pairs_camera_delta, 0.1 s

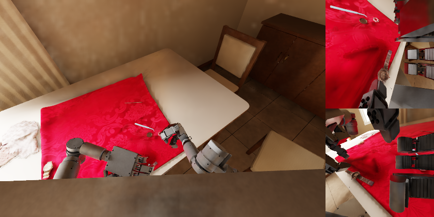R -6 148 716, -94 29 18, -22 -10 -97, 7, tips -61 -82 122, -59 -92 116, -35 -108 115, -6 -90 64. L -119 284 650, 4 52 86, 99 -13 3, 55, tips -58 79 131, -67 141 126, -45 168 130, -11 105 32. Base. Camera 774, -2 -62 -78

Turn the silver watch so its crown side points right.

R: position x=+0 y=+2 z=+2 rotation rx=+0.0 ry=+0.1 rz=-0.2 grip=+3 thumb thumb_x=+0 thumb_y=-1 thumb_z=-1 index index_x=+0 index_y=+0 index_z=+0 middle middle_x=+0 middle_y=+1 middle_z=-1 ring ring_x=+0 ring_y=+0 ring_z=+0 | L: position x=+0 y=+1 z=+2 grip=+2 thumb thumb_x=+0 thumb_y=+0 thumb_z=+0 ring ring_x=+0 ring_y=+0 ring_z=+0 | base forward=+0 left=+0 turn_left=+0.0
